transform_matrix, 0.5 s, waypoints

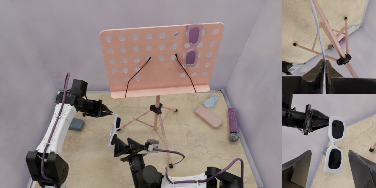R 249 72 287, 95 27 17, 32 -68 -66, 67. L 402 151 264, 33 -47 -82, 85 -23 48, 2. Camera -126 2 1017, 65 0 -76, -1 -100 -1
right matrix: 0.060 0.318 0.946 0.249 -0.679 -0.682 0.272 0.072 0.732 -0.659 0.175 0.287; gripper: 0.067
left matrix: 0.410 0.849 0.335 0.402 0.855 -0.229 -0.466 0.151 -0.319 0.477 -0.819 0.264; gripper: 0.002

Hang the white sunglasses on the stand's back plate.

right matrix: 0.110 0.288 0.951 0.250 -0.731 -0.625 0.274 0.089 0.674 -0.725 0.141 0.251; gripper: 0.068
left matrix: 0.429 0.829 0.358 0.406 0.848 -0.233 -0.476 0.150 -0.311 0.508 -0.803 0.270; gripper: 0.000
